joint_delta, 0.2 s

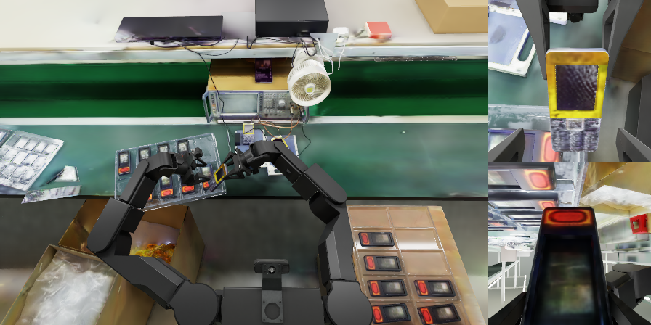R joints -83 2 68 -49 90 -59 -51, 490 162 896, -23 85 -48, -97 -26 0, 53. L joints 88 -58 -74 81 104 -49 -62, 476 232 916, 21 -74 -64, -96 -28 0, 64. Camera -123 48 1860, 56 3 -83, 2 -100 -3

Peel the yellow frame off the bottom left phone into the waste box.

R502501500497499503501488 L496507501505495497504500
